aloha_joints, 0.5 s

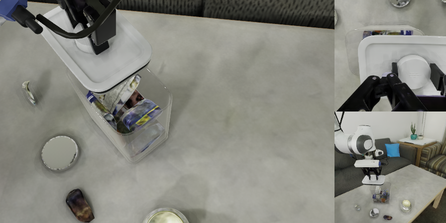R joints 1 52 7 -108 -20 161 -13, 589 100 221, 2 -2 -100, -59 81 -3, 51. Camera 681 -205 579, 2 45 -89, 100 -5 -1
[0.019, 0.905, 0.120, -1.885, -0.352, 2.815, -0.225, 0.58]

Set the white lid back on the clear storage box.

[-0.078, 0.952, 0.167, -1.795, -0.341, 2.755, -0.342, 0.13]
